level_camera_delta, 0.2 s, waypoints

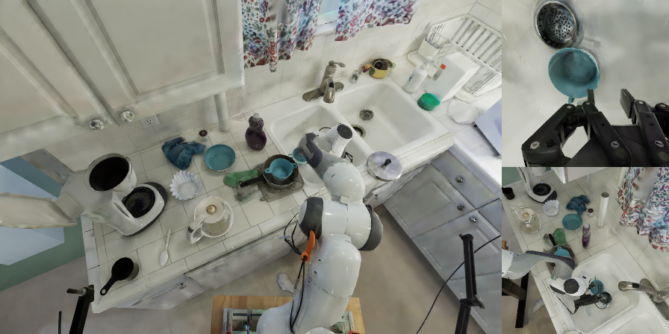R 290 1091 689, -20 95 24, 15 28 -95, 35. Camera 1205, -1 86 51, 100 1 0

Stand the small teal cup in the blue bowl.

R500504507500497506499
